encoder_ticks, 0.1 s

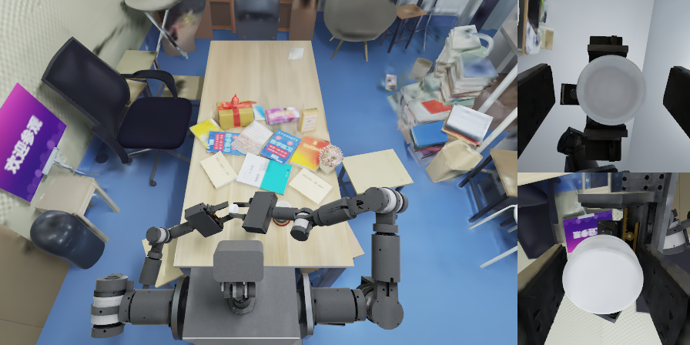R joints 27 86 129 107 129 27 -12, 372 48 277, 29 86 -42, -95 32 0, 40. L joints 66 74 102 90 57 59 -25, 375 69 269, 21 -91 36, 15 39 91, 66. Camera -157 -41 1295, 57 -1 -82, -1 -100 0
2351,3029,3514,3266,3516,2360,1909,40,2798,2895,3213,3075,2692,2718,1758,66

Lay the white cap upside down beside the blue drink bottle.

2351,3029,3514,3266,3516,2360,1909,0,2793,2901,3219,3077,2701,2710,1752,64
